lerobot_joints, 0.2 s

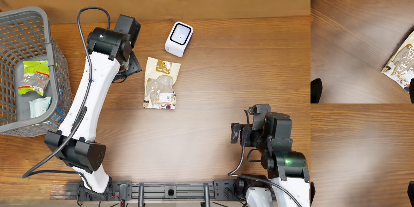R joints -4 41 35 -52 -3 -3, 206 -259 143, 56 1 -83, 1 -100 0, 99. L joints -18 108 116 -91 -15 -46, 362 177 246, 20 21 -96, 48 -87 -9, 90. Camera 33 34 904, 33 3 -95, -1 -100 -3
{"right_j1.pos": -4.1, "right_j2.pos": 41.1, "right_j3.pos": 35.3, "right_j4.pos": -52.1, "right_j5.pos": -3.4, "right_j6.pos": -2.5, "right_grip.pos": 97, "left_j1.pos": -18.3, "left_j2.pos": 108.0, "left_j3.pos": 116.2, "left_j4.pos": -91.2, "left_j5.pos": -15.4, "left_j6.pos": -46.0, "left_grip.pos": 88}

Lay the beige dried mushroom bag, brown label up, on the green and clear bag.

{"right_j1.pos": -4.1, "right_j2.pos": 41.1, "right_j3.pos": 35.3, "right_j4.pos": -52.1, "right_j5.pos": -3.4, "right_j6.pos": -2.5, "right_grip.pos": 97, "left_j1.pos": -26.0, "left_j2.pos": 112.3, "left_j3.pos": 112.8, "left_j4.pos": -87.7, "left_j5.pos": -12.4, "left_j6.pos": -64.9, "left_grip.pos": 89}
